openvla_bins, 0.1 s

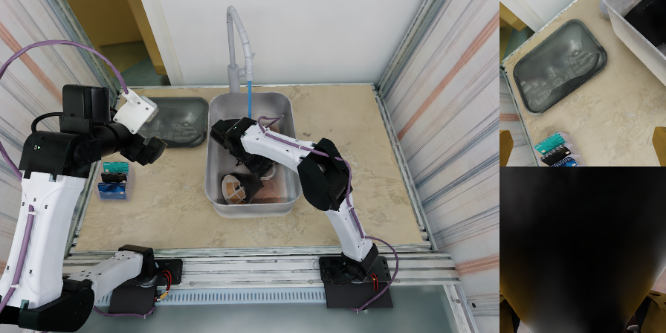R 23 -23 902, 27 15 95, 65 70 -30, 76. L -263 -82 635, 10 -24 97, 82 56 5, 91. Camera 849, -1 -49 -87

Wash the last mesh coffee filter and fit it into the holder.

128 128 128 128 128 128 98 129 128 128 127 129 129 255
